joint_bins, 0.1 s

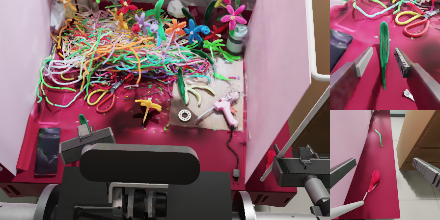R joints 65 -69 -68 -138 28 64 2, 315 -408 133, 78 -1 -62, 0 -100 2, 92. L joints -75 -100 151 -112 63 95 -63, 386 242 50, 66 28 -70, 38 -92 0, 38. Camera -122 -40 1166, 47 2 -88, 4 -100 0

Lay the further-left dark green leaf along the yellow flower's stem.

128 128 128 128 128 128 128 255 128 127 122 131 126 121 128 85
